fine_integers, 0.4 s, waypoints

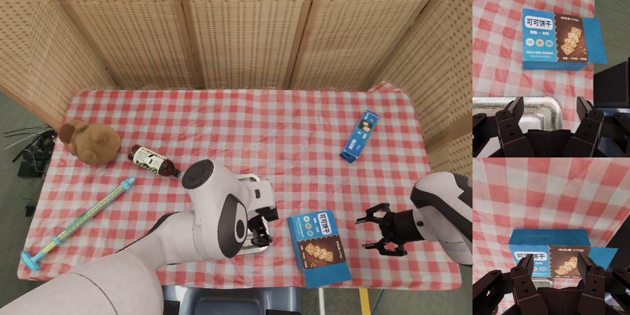R 356 -403 121, -12 51 -85, -97 -23 0, 55. L 351 -116 154, -16 -49 -86, -95 -16 26, 66. Camera 267 -36 884, 36 2 -93, 8 -100 0
35633,-40264,12094,-21420,16968,6073,5520,35115,-11587,15435,20614,-16279,2540,6640

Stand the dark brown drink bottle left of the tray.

37475,-34931,17442,-19396,21104,4401,5541,42819,3751,16830,20293,-21833,372,8468
